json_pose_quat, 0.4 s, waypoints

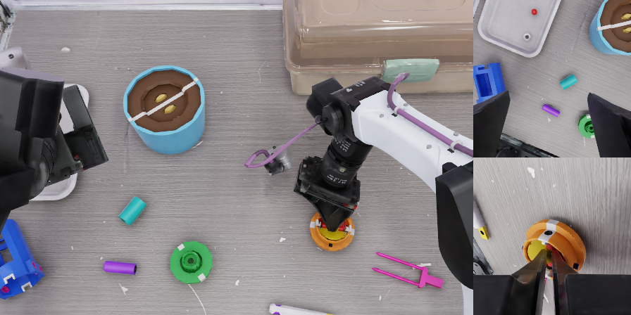R 265 -112 36, -39 32 -86, 87 -19 -46, 8. L 281 284 257, 63 28 -73, 40 -92 -1, 90. Camera 0 8 856, 42 4 -90, 2 -100 -4
{"right": {"position": [0.265, -0.112, 0.036], "rotation": [0.254, -0.767, -0.585, 0.062], "gripper": 0.008}, "left": {"position": [0.281, 0.284, 0.257], "rotation": [0.079, -0.911, -0.187, -0.360], "gripper": 0.090}}

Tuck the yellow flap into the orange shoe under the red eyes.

{"right": {"position": [0.264, -0.114, 0.043], "rotation": [0.289, -0.759, -0.575, 0.096], "gripper": 0.001}, "left": {"rotation": [0.079, -0.910, -0.187, -0.360]}}
